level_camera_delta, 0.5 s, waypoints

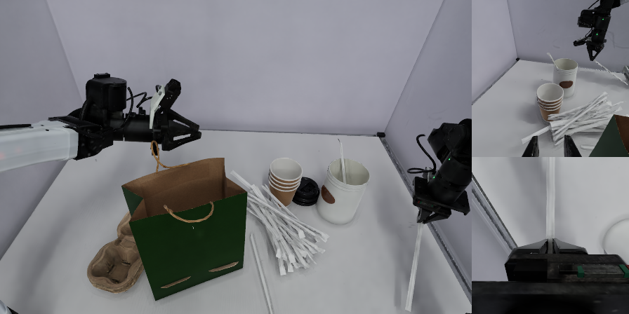R 450 550 427, 1 100 1, -92 0 40, 5. L -79 387 525, 95 21 22, 22 0 -97, 22. Camera 676, 2 66 75, 100 -3 0

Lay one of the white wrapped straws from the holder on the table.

R492561503480503508499 L500500500500500500501
